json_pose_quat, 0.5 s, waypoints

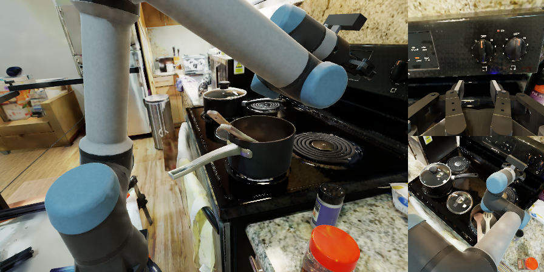R 697 159 288, 88 4 -47, 1 -100 -8, 40. Camera 181 -315 404, 13 89 -44, 98 -18 -8
{"arm": {"position": [0.697, 0.159, 0.288], "rotation": [0.035, -0.856, 0.016, -0.515], "gripper": 0.040}}

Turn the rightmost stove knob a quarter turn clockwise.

{"arm": {"position": [0.733, 0.068, 0.301], "rotation": [0.000, -0.803, 0.000, -0.595]}}
